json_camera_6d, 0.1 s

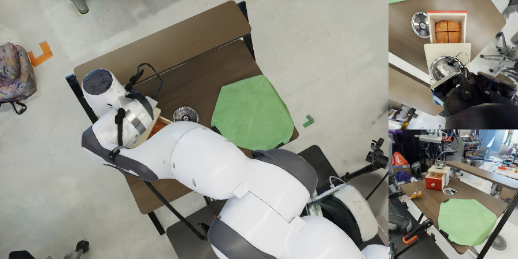R -229 -6 1089, -4 30 95, -41 87 -28, 9. Camera 1197, 0 -28 -96
{"arm": {"position": [-0.229, -0.006, 1.089], "rotation": [0.910, 0.405, -0.089, -0.413, 0.865, -0.284], "gripper": 0.009}}

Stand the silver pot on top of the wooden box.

{"arm": {"position": [-0.232, -0.004, 1.100], "rotation": [0.903, 0.411, -0.127, -0.430, 0.866, -0.255], "gripper": 0.000}}
